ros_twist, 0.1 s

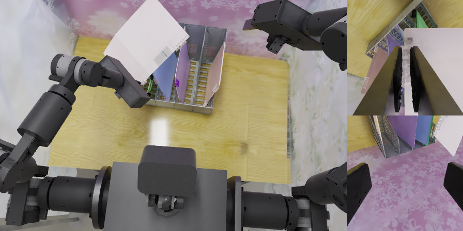R 419 -195 607, 43 37 -83, 8 89 44, 69. L 354 128 349, 31 -21 -93, 71 70 8, 6. Camera -12 -12 1239, 30 2 -95, 8 -100 1

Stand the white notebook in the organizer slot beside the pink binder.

right_twist: {linear: {x: 0.000, y: 0.000, z: 0.000}, angular: {x: 0.00, y: 0.00, z: 0.00}}
right_gripper: {position: 0.069}
left_twist: {linear: {x: -0.017, y: -0.191, z: 0.124}, angular: {x: 0.07, y: -0.54, z: -1.18}}
left_gripper: {position: 0.000}
